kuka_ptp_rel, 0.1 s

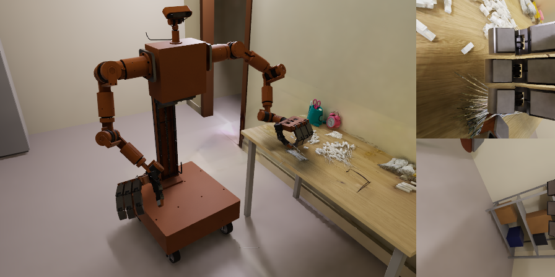R joints 109 -80 -140 -44 -98 93 150, 505 -446 17, 58 15 -80, -16 98 6, 114, tips -129 -30 147, -226 -162 111, -205 -196 107, -176 -221 95. L joints -108 -36 -16 81 105 -65 32, 540 478 38, 17 7 -98, 82 54 18, 4, tips -136 70 117, -104 75 109, -79 99 109, -56 123 98. Torso joints 584. Base. Camera 1589 -906 987, -72 51 -47, 58 81 0

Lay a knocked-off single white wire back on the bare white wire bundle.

L: PTP_REL {A1 0.18, A2 -0.87, A3 0.00, A4 -1.44, A5 0.60, A6 -0.48, A7 -0.67}
L: GRIP(3.2)
